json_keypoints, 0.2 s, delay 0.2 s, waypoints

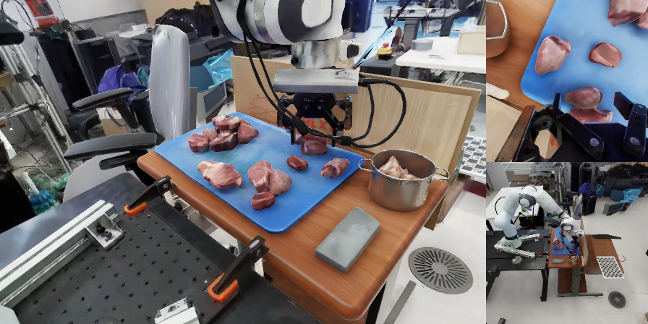R 626 -22 38, -3 0 -100, -50 86 1, 81. Camera 169 -349 358, 52 66 -54, 73 -67 -11
{"arm": {"points": [629.3, -21.2, 157.6, 651.2, -65.2, 37.1, 600.6, 22.1, 38.3]}}

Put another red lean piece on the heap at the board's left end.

{"arm": {"points": [632.7, -21.6, 143.8, 657.7, -65.2, 23.8, 607.1, 21.6, 23.8]}}
